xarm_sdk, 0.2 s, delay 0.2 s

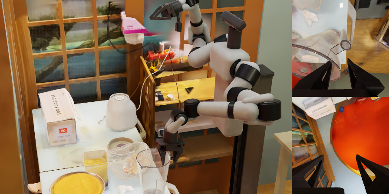R 272 -252 611, 94 -2 -35, 12 96 26, 89. L 379 296 188, 10 16 -98, -99 6 -9, 43. Camera 890 1701 1203, -26 -86 -44, -96 28 0
right.set_servo_cartesian([271.6, -251.7, 611.0, 143.2, 64.2, 139.1])
right.set_gripper_position(840)
left.set_servo_cartesian([378.7, 295.7, 188.0, -174.9, 9.4, -92.8])
left.set_gripper_position(408)

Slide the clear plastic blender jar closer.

left.set_servo_cartesian([378.8, 296.7, 188.1, -174.8, 9.5, -92.7])
left.set_gripper_position(0)
